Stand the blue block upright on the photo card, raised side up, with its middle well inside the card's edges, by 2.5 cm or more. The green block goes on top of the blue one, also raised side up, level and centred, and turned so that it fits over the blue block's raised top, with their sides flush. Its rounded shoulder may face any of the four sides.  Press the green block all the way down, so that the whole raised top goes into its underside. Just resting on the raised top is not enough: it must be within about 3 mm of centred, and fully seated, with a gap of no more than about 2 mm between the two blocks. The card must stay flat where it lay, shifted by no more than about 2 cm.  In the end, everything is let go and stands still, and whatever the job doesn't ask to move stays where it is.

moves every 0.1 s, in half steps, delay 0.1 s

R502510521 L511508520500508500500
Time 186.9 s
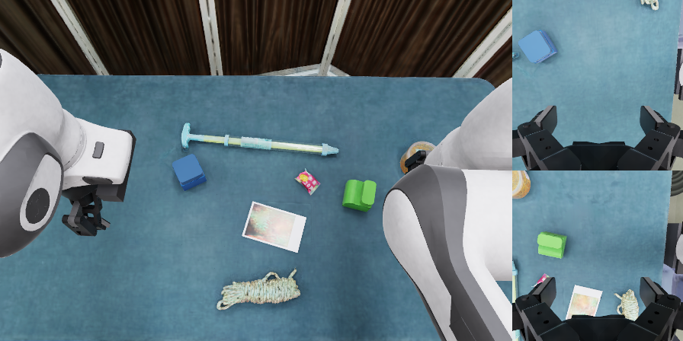C568 R561643287502600495496495400085e553555173 L437643295499600497493497400085e428556180

R502518542500504500500 L523514541500514500500
R504532576500508500500 L541524573500530500500
R504544604498512501500 L556532598498542499500
R506572625498516501500 L567546623496556501500
R507598634495520503500 L574558635493566502500
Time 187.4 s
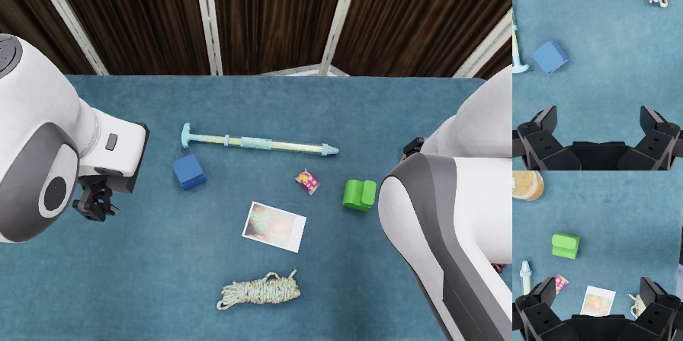C568 R561646298502600501493501400085e554552183 L443644305500600502476502403085e428553190

R506632617495522503500 L571578632493572502500
R504656595495524503500 L562594626493574502500
R505668566495524503500 L550616605495576503500
R503668545497522503500 L538630587496576501500
R503648526497518503500 L524646564496574501500
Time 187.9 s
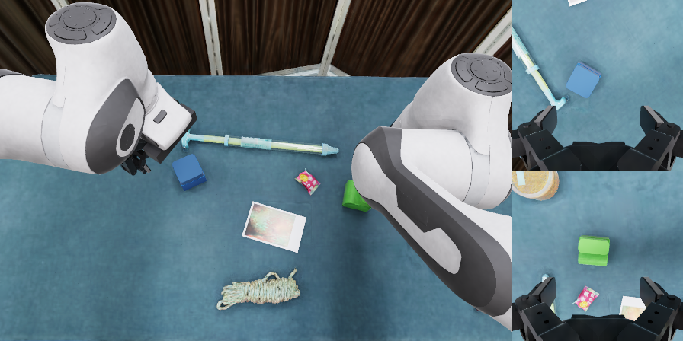C568 R562671315501600501480501402085e555548211 L455660325500600501435501424085e431548218

R502632513497516503500 L517654547498570501500
R501600504499512504500 L511644533498560501500
R502578501499508502500 L508634521498550501500
R501548498499506502500 L505604512498534501500
R501528498 L502580507498520499500
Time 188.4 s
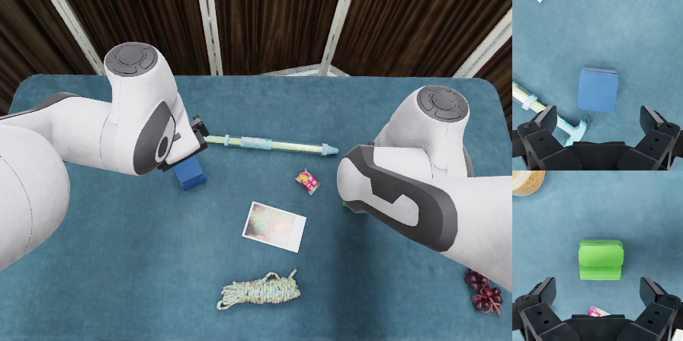C568 R562689317501600500475500403085e556550227 L457685331500600500413500451085e436551237

R501514498 L501548504500512500500
R501510498 L501526504500508500500
R501510498 L501512502
R501510496 L501508502
R501510496 L501508502
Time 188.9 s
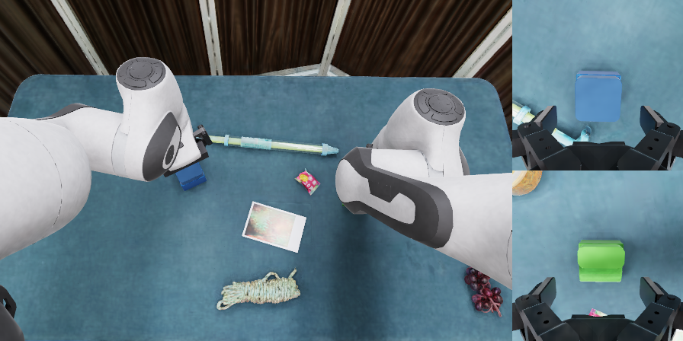C568 R562690317501600500474500403085e557551229 L457690331500600500411500454085e437553243

R501510496 L501508502
R501508498 L501508502
R500506500 L499508502
L499508502
L499506502
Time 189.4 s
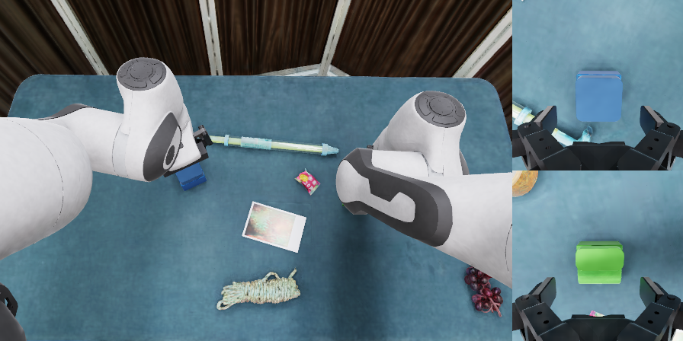C568 R562691316500600500473500404085e557551229 L457690331500600500410500456085e437553243

hold
hold
hold
hold
hold
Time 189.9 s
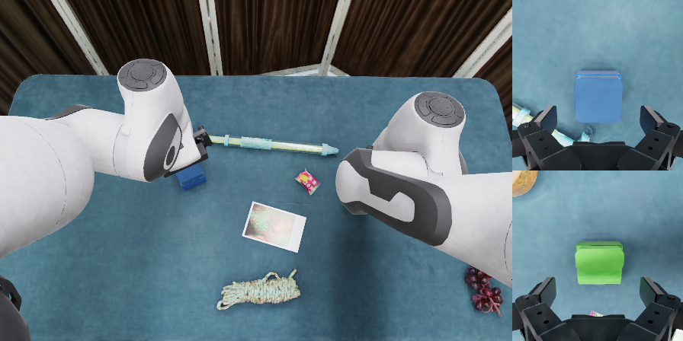C568 R562691316500600500473500404085e557551230 L457691332500600500410500456085e437553244

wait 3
L502514501
L501526504
L501540504
L503548505
L503548505
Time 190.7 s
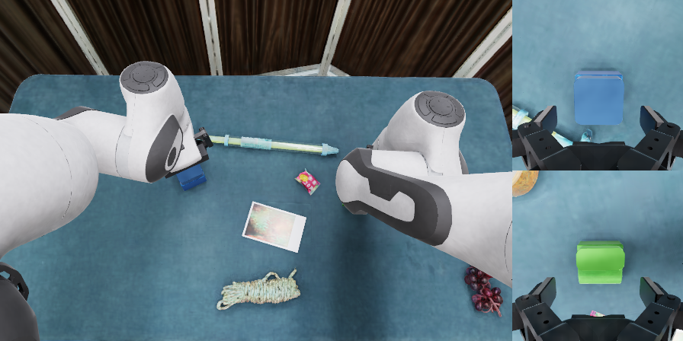C568 R562691317500600500473500404085e557551230 L457696332499600500410499456085e438555248

L503544505
L503538505
L503532505
L503528503
L503526503
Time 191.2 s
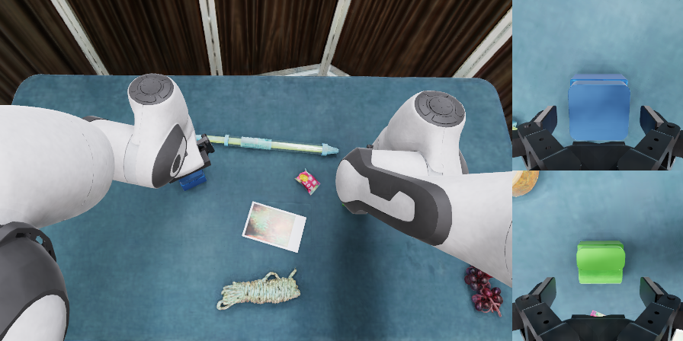C568 R562691317500600500473500404085e557551230 L457702332499600499410499456085e440557253

L503526503
L503526503
L503528503
L502530501
L502530499
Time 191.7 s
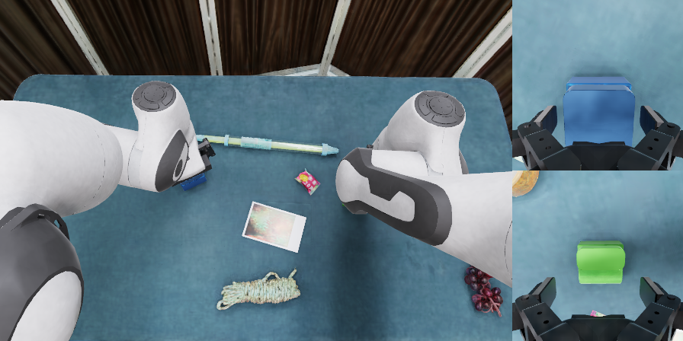C568 R562691317500600500473500404085e557551230 L457708332499600499410499456085e441560257

L502532499
L502522499
L504512501
L503504503
L503498503
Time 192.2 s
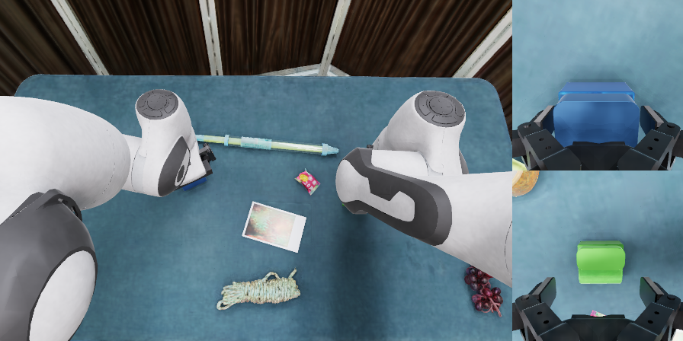C568 R562691317500600500473500404085e557551230 L457711331499600499410499456085e441561259

L503498503
L504498501
L504498501
hold
hold
